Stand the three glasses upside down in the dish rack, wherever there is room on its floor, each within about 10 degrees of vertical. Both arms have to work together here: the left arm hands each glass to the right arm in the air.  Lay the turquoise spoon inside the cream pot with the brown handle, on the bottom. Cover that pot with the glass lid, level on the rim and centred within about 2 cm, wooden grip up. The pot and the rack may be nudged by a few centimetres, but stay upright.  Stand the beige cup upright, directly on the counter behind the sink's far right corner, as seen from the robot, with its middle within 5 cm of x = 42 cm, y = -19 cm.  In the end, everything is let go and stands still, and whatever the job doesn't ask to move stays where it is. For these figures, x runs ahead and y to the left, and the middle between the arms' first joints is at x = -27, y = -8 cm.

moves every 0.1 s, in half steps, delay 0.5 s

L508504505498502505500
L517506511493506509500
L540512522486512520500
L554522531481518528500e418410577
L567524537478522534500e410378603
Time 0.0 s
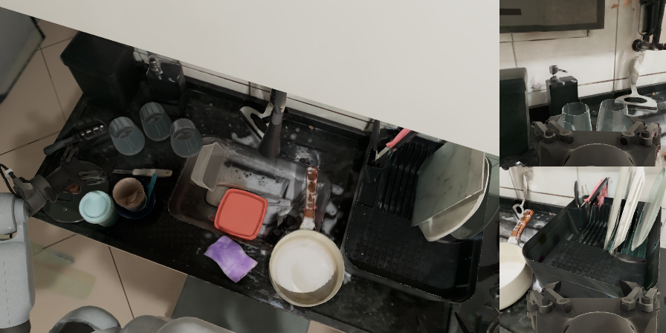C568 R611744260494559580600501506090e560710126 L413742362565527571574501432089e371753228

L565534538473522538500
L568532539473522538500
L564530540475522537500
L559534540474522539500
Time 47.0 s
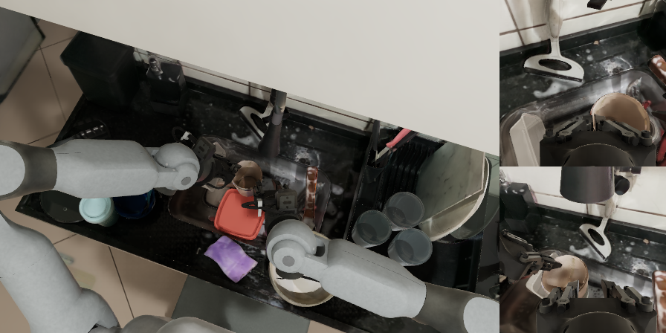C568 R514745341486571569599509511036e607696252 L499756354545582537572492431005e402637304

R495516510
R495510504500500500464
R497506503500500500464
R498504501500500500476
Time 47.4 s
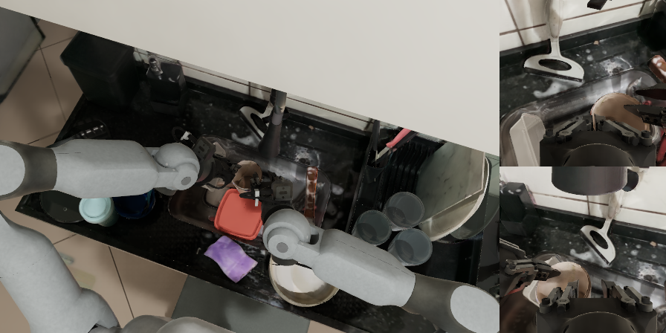C568 R512752349485571569599510511036e604699256 L499756354545582537572492431005e402637304

R504504500502500499494
R504504500502500499494
R504504499500500500494e500492500
R504504499e501492502
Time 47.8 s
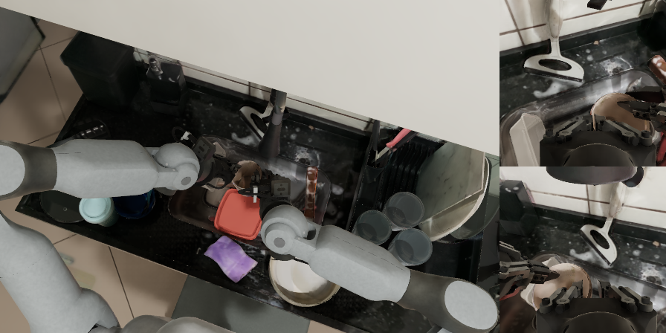C568 R511754351485571569599510511016e603701257 L499756354545582537572491431005e402637304

R504502500
R504502500
R504502500
L498502501500500500526
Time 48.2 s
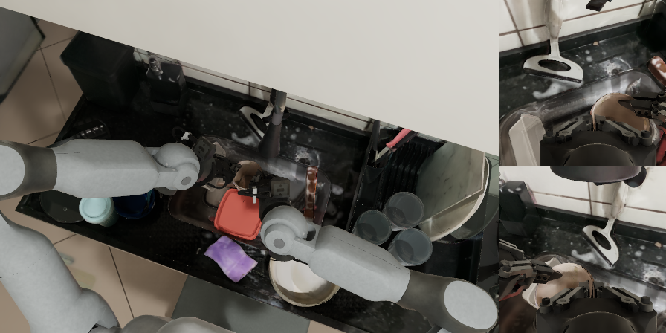C568 R511754351484570570599511512007e603701257 L499755354545581537572491431005e402637304

L498502501500500500526
L497500499500498500520
R496496500 L501498497500500500505
R496498500 L491478486
R496498500 L480460480
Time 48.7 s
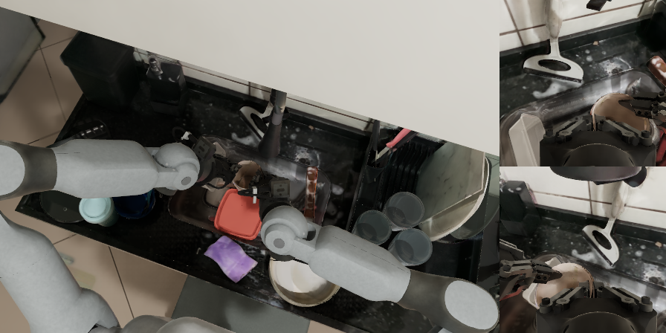C568 R511754351484570569599511512007e603700257 L499756354545581537572491431007e402637304

R509492501500502500494 L464452477500496500505
R520486501500504500494 L452456473500494500505
R554468501500510500494 L417472477504484500500
R582454502500516500494 L387490482506474500500
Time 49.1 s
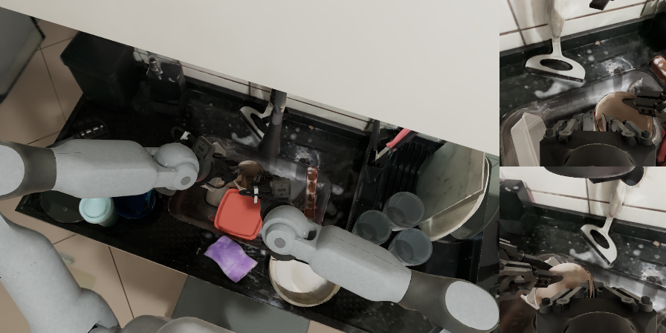C568 R512755351485570569599510511007e603700257 L498755354544582537572492431029e400636303

R609438507502520499494 L377504479506470500500e395538428
R619432505502522499494 L378508481507470502500e398548425
R626430507502524499494 L385520478506472500500
R626430507502524499494 L391530481506474500500
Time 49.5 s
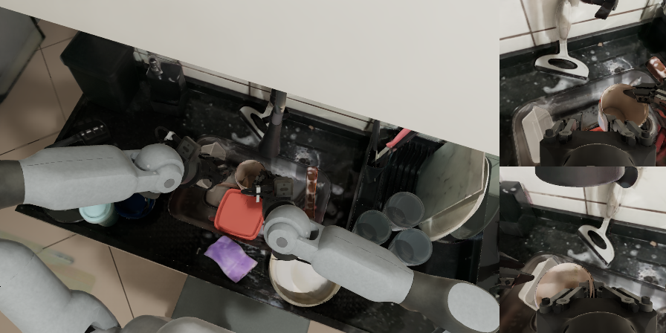C568 R515753351486571569599511509007e605699255 L489746350543581540575493434033e390634293

R620444520502524499494e519462454 L398546478504474500500
R612458533502522499494e510464471 L405554480504476500500
R599486555500522500494 L411564479504478500500
R589508574500522500494 L414568481504478500500
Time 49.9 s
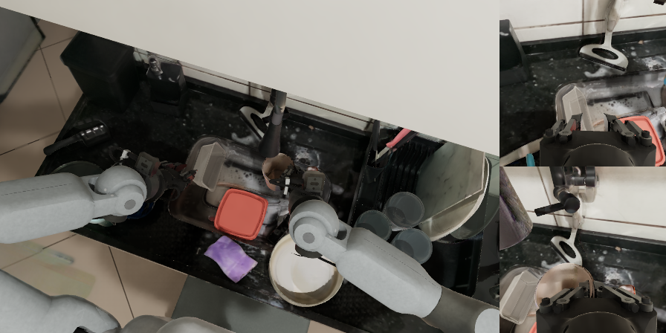C568 R535743351495571570599510496007e611693245 L463746348532579553587497451034e371640279

R571530589497518499494 L437554480500484500500
R560544593498516501494 L458538485498490501500
R538538569498512501494 L482516496
R525530544498508501494e484492532 L492508496
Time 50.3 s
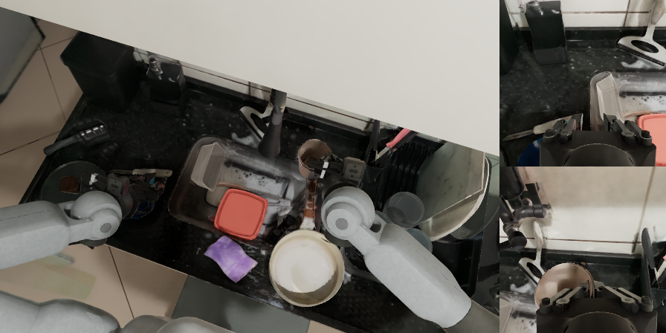C568 R557733356507571570598510481007e614688238 L443755346522575562595499467034e361646268

R508514523e491488516
R505502507
hold
hold
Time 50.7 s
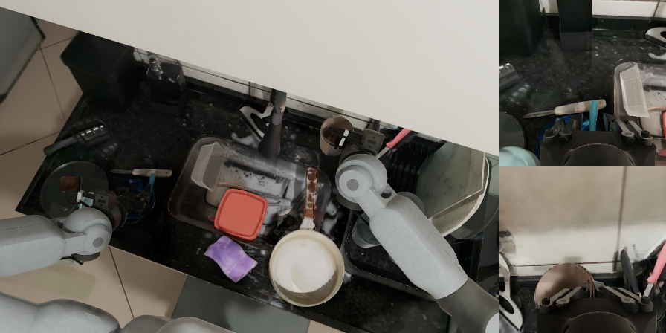C568 R572738373515571569594510469007e611688245 L431764343516574565597500477034e361647267

hold
hold
hold
hold
